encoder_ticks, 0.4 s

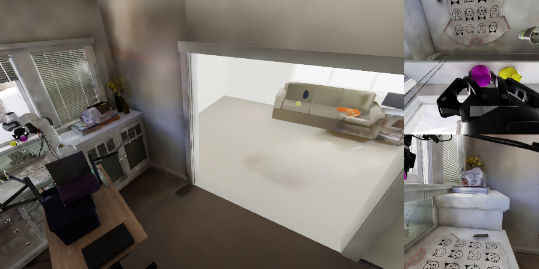R joints 13 20 10 -89 -7 120 10, 666 253 312, 18 4 -98, -27 96 -1, 56. Camera -2008 -5 1477, 63 -58 -52, -68 -73 0
2193,2280,2165,1030,1973,3417,2158,56

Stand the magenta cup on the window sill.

2195,2307,2165,1043,1971,3439,2159,16
